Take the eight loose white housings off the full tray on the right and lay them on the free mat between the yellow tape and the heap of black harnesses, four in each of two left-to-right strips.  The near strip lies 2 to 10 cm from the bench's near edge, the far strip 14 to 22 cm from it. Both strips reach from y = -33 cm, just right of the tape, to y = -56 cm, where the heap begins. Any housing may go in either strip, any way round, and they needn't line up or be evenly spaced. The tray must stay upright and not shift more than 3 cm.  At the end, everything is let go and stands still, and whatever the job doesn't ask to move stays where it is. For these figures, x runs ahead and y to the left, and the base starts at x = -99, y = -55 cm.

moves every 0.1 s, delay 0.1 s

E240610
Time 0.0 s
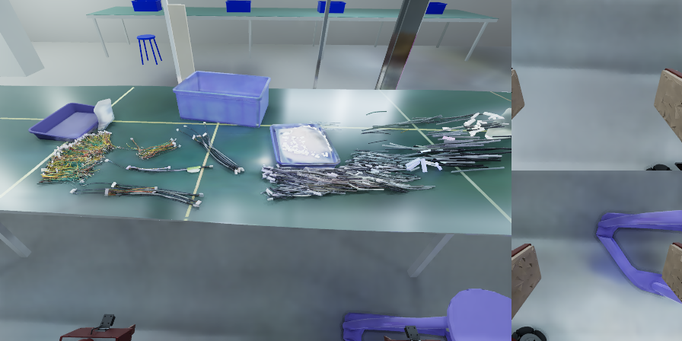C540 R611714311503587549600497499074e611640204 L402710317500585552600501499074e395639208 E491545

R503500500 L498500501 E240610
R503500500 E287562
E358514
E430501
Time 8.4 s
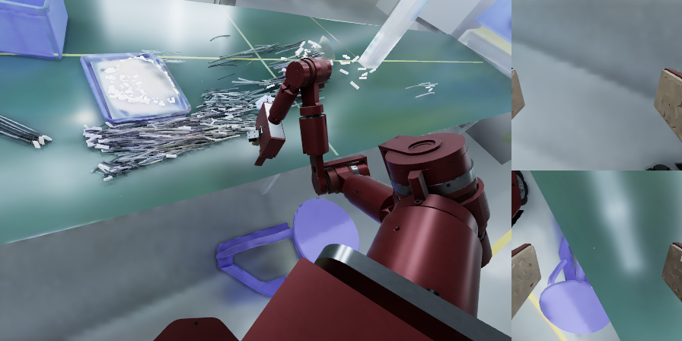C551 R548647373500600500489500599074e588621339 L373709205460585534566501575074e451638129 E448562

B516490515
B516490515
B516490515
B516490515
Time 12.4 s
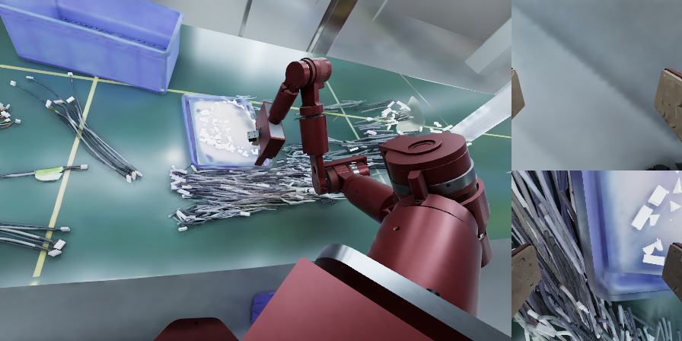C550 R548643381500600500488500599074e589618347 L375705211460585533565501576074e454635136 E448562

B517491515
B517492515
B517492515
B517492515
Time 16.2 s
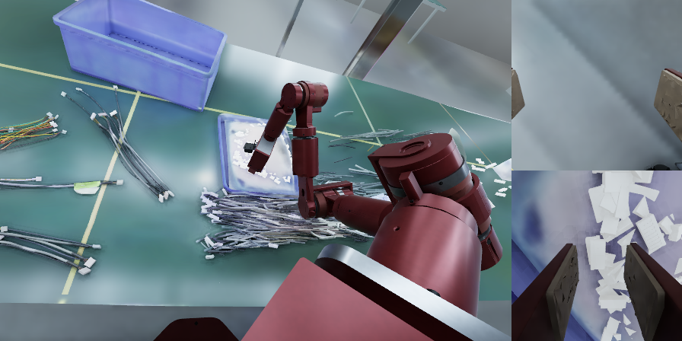C549 R546649369500600500532501595026e580624327 L372702207460585534566501575074e451632131 E448562

R501502500e507499502
hold
R500502500
R500502500
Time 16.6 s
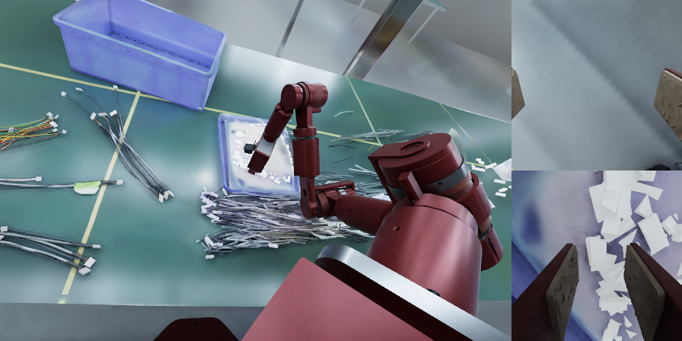C549 R546650369499600499532501595026e581624328 L372702207460585534566501575074e451632131 E448562

R500502500
R500502500
R500503500
R500503500
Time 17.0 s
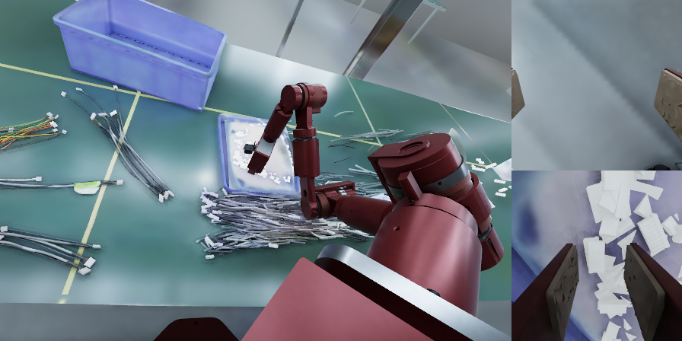C549 R547651369500600500532501595026e582624327 L372702207460585534566501575074e451632131 E448562

R500502500
R500502500e506499501
R500503500e507499501
R501503500
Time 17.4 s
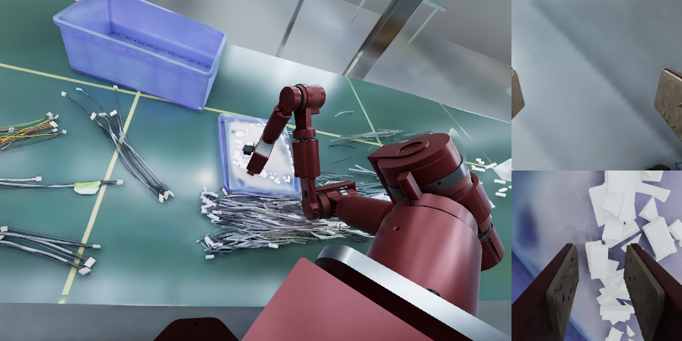C549 R546652369499600499532501595025e583624327 L372702207460585534566501575074e451632131 E448562

R500500500
R500500500
R500499499
R500498500
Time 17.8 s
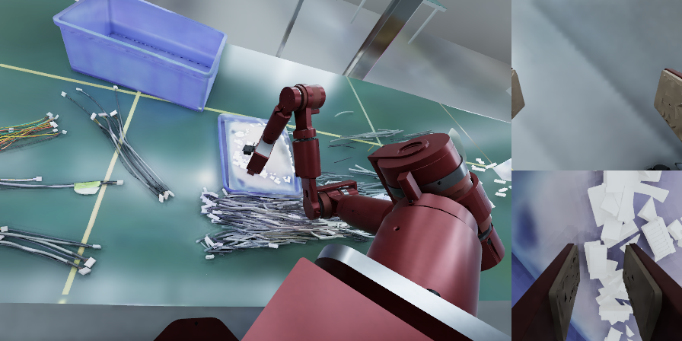C549 R546652369499600500532501595025e583624328 L372702207460585534566501575074e451632131 E448562

hold
hold
hold
R500501499500500500476
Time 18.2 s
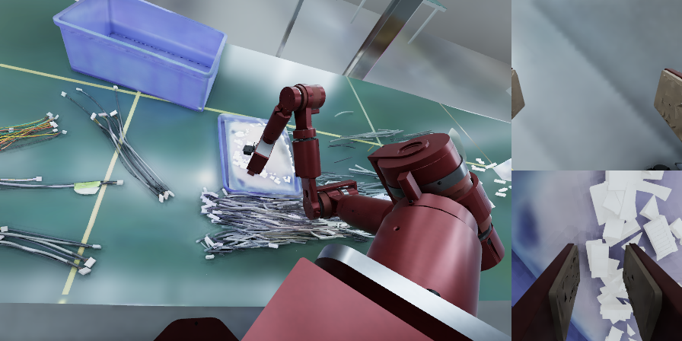C549 R546652369499600499532501595025e583624328 L372702207460585534566501575074e451632131 E448562

R500501500500500500476
R500500500500500500493
R500500500500500500493
R500500500500500500493
R500491500
R500482500
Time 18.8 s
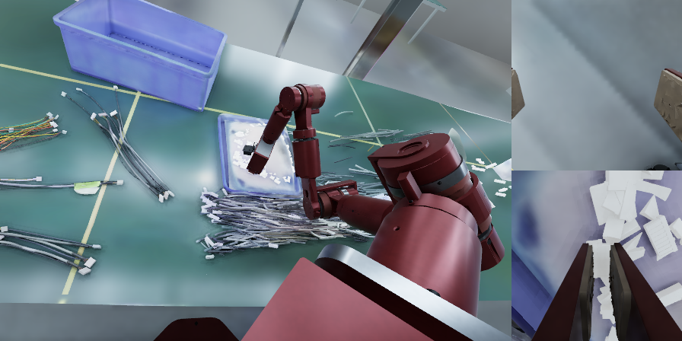C549 R546650368500600499532501595008e582623329 L372702207460585534566501575074e451632131 E448562

R492474498
R484469495
R481468495
R481467495
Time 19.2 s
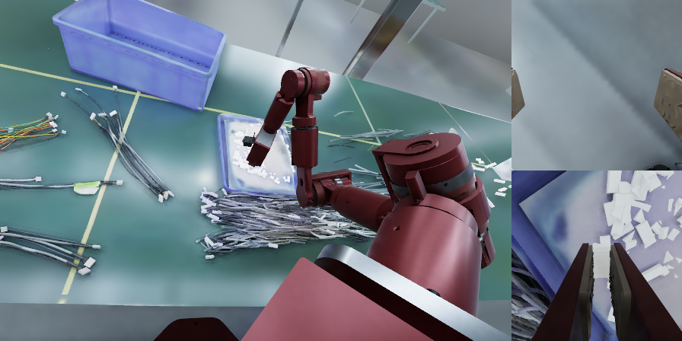C549 R541638367500600499532501595008e575620335 L372702207460585534566501575074e451632131 E448562

R489481497
R496496500e501497505
Re505499503
hold
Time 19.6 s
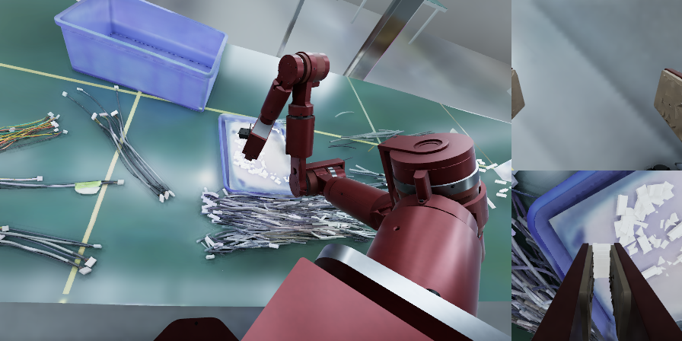C549 R538633366500600499531501595008e571617339 L372702207460585534566501575074e451632131 E448562

hold
hold
R495503496499498500493e498501498
R478510486498493500493e487504492
R456518472496487500493e474507484
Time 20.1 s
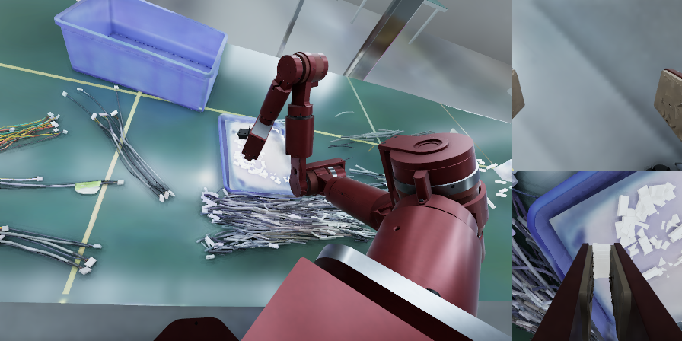C549 R535635363500600498528502596008e567618336 L372702208460585534566501575074e450632131 E448562

R438523457495481500493e463509476
R427525442496476500493e455508469
R422523428496473500493e451505463
R422518417498471501493e450501460
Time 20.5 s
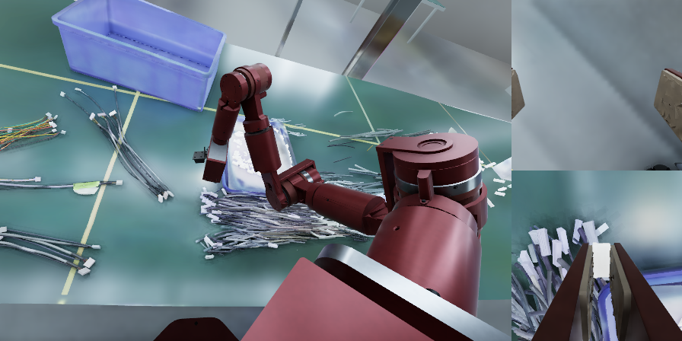C549 R504645339502600492493509599008e551620325 L372702207460585534566501575074e451632131 E448562

R428512411500470502493e453497458
R438507411502471502493e458494458
R450503418504474502493e464492460
R463501430504479503493e472491466
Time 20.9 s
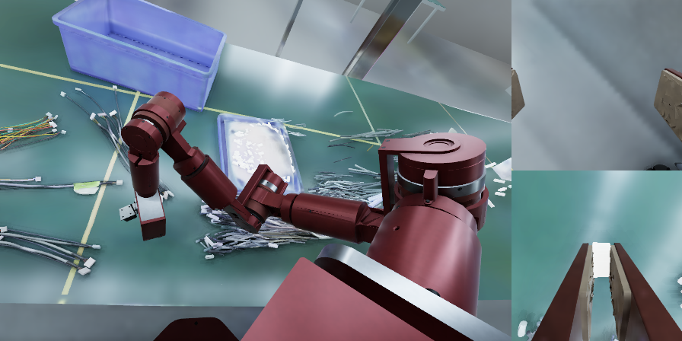C549 R477649302503600496452505588008e533619308 L372702207460585534566501576074e451632131 E448562

R475500446504484503493e481493475
R486499468502490501493e489495485
R495499489500497500493e496498494
hold
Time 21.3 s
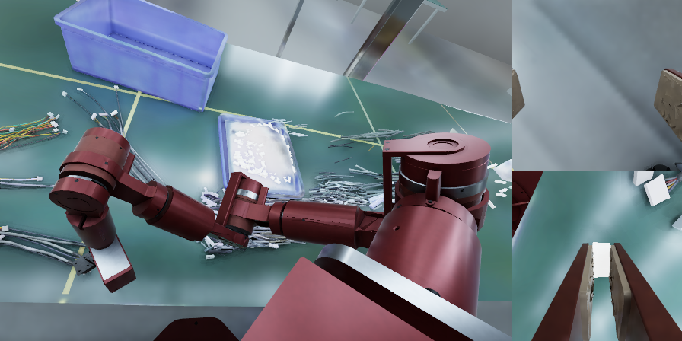C549 R469649287501600499439501579008e527616300 L372702207460585534566501576074e451632131 E448562

hold
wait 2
R500506500
R500512500
R501514500
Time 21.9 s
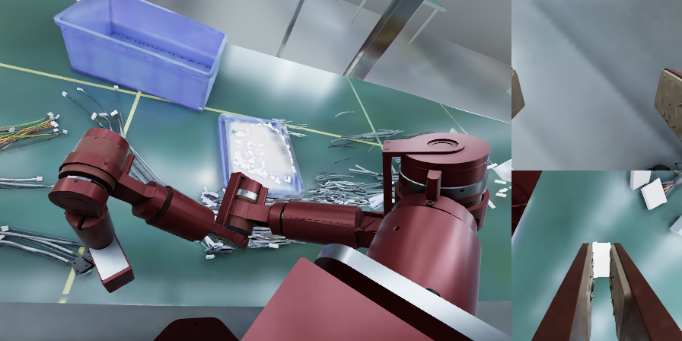C549 R469651287500600499439501579008e527617299 L372702207460585534566501576074e451632131 E448562

R501511500
R501511500e506505490
R500513500e507506489
R500513499
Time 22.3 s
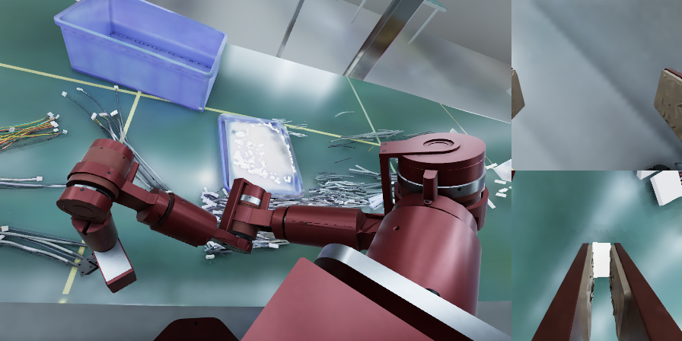C549 R469657288500600500439500579008e530619297 L372702207460585534566501575074e451632131 E448562

R500511499
R501509500
R501506500
R500504500
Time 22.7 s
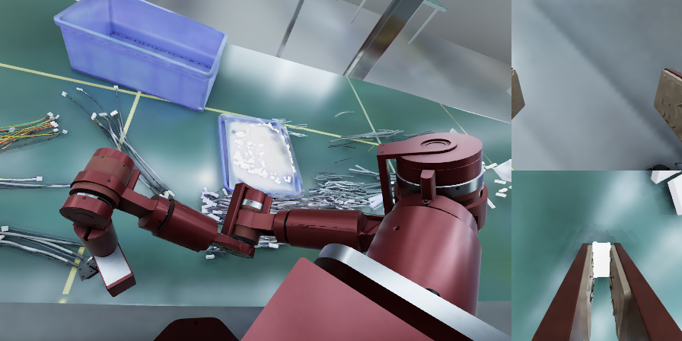C549 R469660287500600499439501579008e531620296 L372702207460585534566501576074e451632131 E448562

R500502500500500500517
R500501500500500500517e501501495
Re501501495
hold
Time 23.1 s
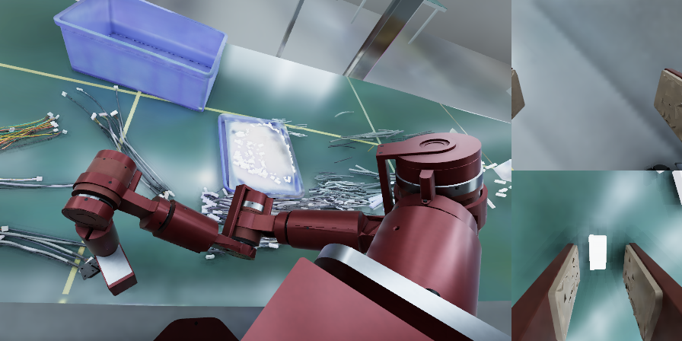C549 R469661288500600500439500579025e532620295 L372702207460585534566501575074e451632131 E448562

hold
hold
R500491500
R500482500
R508468508
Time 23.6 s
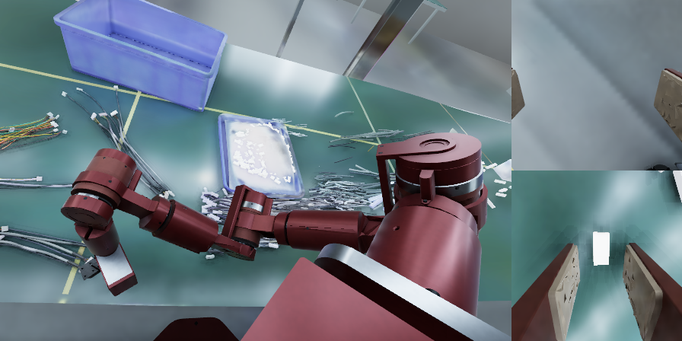C549 R470659288501600500439501579025e531620296 L372702207460585534566501576074e451632131 E448562

R517458516
R519456519
R519456519
R510475511
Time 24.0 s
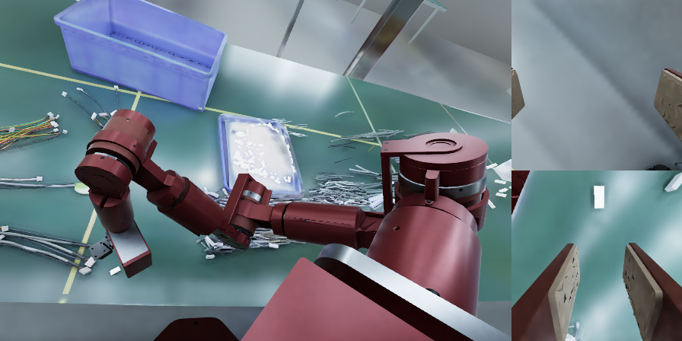C549 R478638294501600499439501579025e528617300 L372702207460585534566501575074e451632131 E448562

R502495503e499499497
Re500501494
hold
hold
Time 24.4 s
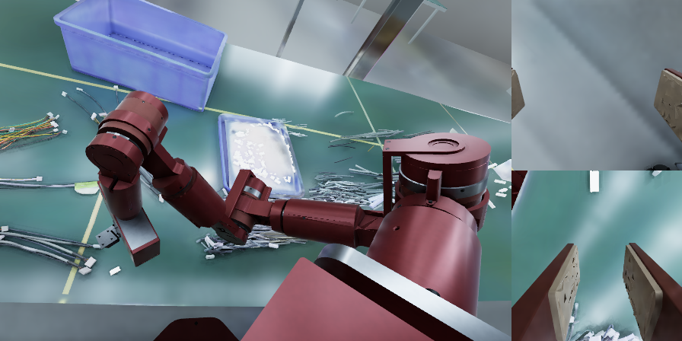C549 R478637296500600500439500579025e526616302 L372702207460585534566501575074e451632131 E448562

hold
R500500503500502500500e501501500
R502500511499509501500e504502502
R505501522498519502500e508504505
R510502534497527502500e511506507
